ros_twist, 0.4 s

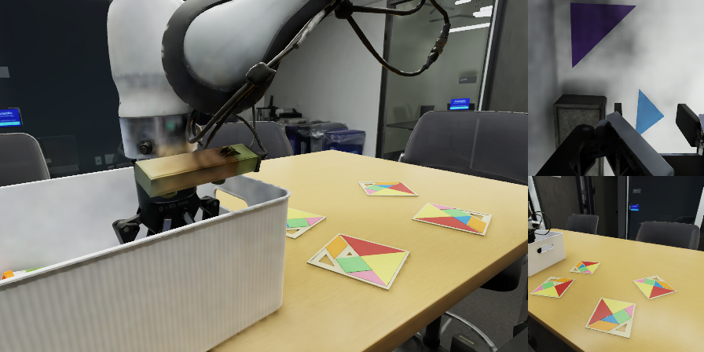R 425 466 34, -2 -2 -100, -24 97 -1, 56. Camera 26 535 273, 86 -45 -26, -47 -88 -2

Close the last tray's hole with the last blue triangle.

twist: {linear: {x: 0.002, y: 0.001, z: -0.011}, angular: {x: 0.00, y: 0.00, z: -0.01}}
gripper: {position: 0.055}
